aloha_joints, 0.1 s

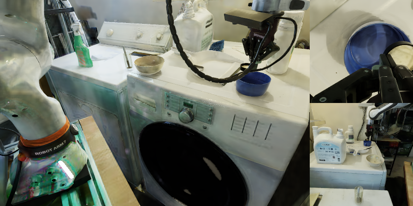R joints -25 22 12 -98 -4 120 2, 638 -155 90, 0 1 -100, 23 97 1, 3. Camera 87 -485 347, 38 74 -56, 86 -50 -7
[-0.429, 0.376, 0.210, -1.708, -0.071, 2.094, 0.027, 0.03]

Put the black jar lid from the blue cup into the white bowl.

[-0.404, 0.262, 0.224, -1.830, -0.062, 2.112, 0.080, 0.00]
